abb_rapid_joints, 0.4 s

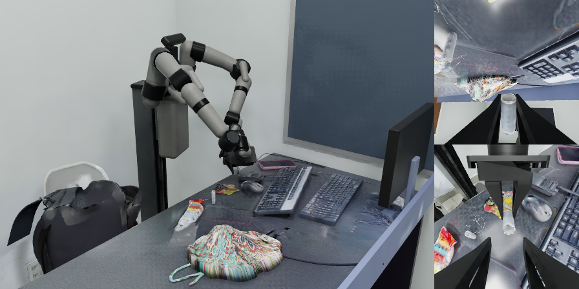R joints -77 40 -113 -51 54 -57 -74, 372 -210 182, -37 60 -71, 85 53 2, 39. L joints -73 14 -105 -100 -96 -4 -26, 341 -156 123, 39 -59 -71, 84 55 0, 17. Camera 833 -1713 839, -32 88 -34, 94 35 0
T_ROB_R: MoveAbsJ [-77.2,40.0,-112.9,-50.7,54.0,-57.4,-74.3], vmax, fine, tool0;
T_ROB_R: g_MoveTo 38.5;
T_ROB_L: MoveAbsJ [-72.7,14.0,-105.4,-99.7,-96.1,-3.6,-26.0], vmax, fine, tool0;
T_ROB_L: g_MoveTo 17.0;

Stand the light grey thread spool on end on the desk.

T_ROB_R: MoveAbsJ [-77.8,39.8,-113.7,-51.3,53.2,-56.9,-73.1], vmax, fine, tool0;
T_ROB_R: g_MoveTo 40.1;
T_ROB_L: g_MoveTo 1.9;
